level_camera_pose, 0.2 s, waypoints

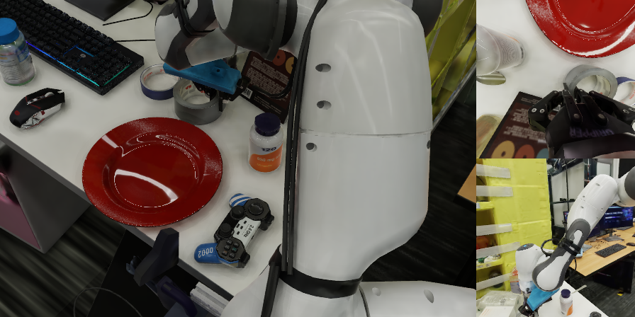R -31 845 839, 0 100 0, -91 0 40, 16. Camera 875, 1 77 63, 100 -1 0
R492711460500600500409500540016

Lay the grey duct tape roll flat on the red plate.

R492700460500600500409500541000
